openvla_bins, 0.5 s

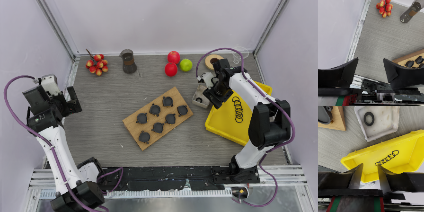R 293 -16 965, -2 32 95, 69 -68 24, 50. L -379 3 813, -19 -33 92, 95 -29 9, 84. Camera 951, -2 -50 -87

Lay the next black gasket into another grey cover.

197 153 147 119 175 220 151 128 128 128 128 128 128 255
